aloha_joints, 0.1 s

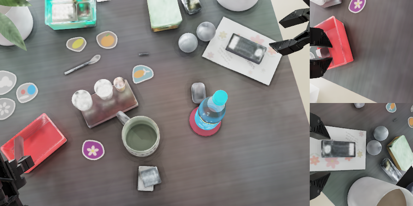R joints -38 -47 28 -80 -1 41 70, 574 -327 119, 26 43 -87, 85 -52 0, 68. L joints 38 68 28 -136 -46 -35 -79, 288 357 131, 32 11 -94, -33 95 0, 21. Camera 182 41 967, 27 -2 -96, -9 -100 0
[0.656, 1.180, 0.482, -2.369, -0.799, -0.617, -1.386, 0.19, -0.658, -0.821, 0.488, -1.395, -0.022, 0.710, 1.229, 0.63]

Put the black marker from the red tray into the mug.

[0.659, 1.178, 0.528, -2.386, -0.756, -0.629, -1.421, 0.00, -0.658, -0.821, 0.488, -1.395, -0.022, 0.710, 1.229, 0.64]
